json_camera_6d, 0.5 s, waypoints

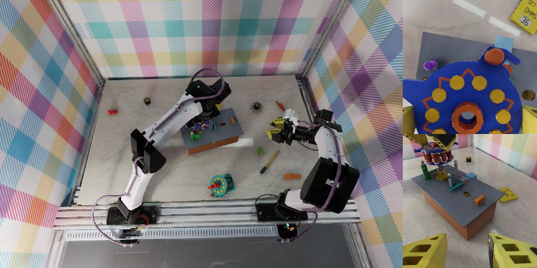R 276 -26 877, -85 -23 47, 45 -77 45, 35. L -7 -66 903, -12 16 98, 89 -41 18, 83. Camera 959, -1 -49 -87
{"right": {"position": [0.276, -0.026, 0.877], "rotation": [-0.258, -0.596, -0.760, 0.453, -0.770, 0.450], "gripper": 0.035}, "left": {"position": [-0.007, -0.066, 0.903], "rotation": [-0.433, -0.897, 0.088, 0.893, -0.413, 0.179], "gripper": 0.083}}

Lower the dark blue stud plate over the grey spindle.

{"right": {"position": [0.276, -0.026, 0.877], "rotation": [-0.258, -0.596, -0.760, 0.453, -0.770, 0.450], "gripper": 0.035}, "left": {"position": [-0.008, -0.064, 0.904], "rotation": [-0.438, -0.894, 0.091, 0.889, -0.417, 0.188], "gripper": 0.042}}
